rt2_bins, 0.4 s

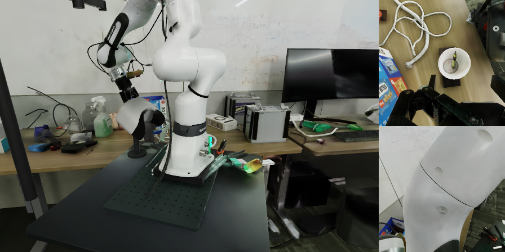R 287 402 240, 6 -42 -91, -99 -14 0, 88. Camera -705 -222 525, 90 29 -33, 31 -95 0

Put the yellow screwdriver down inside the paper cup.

1 128 128 128 128 128 128 0
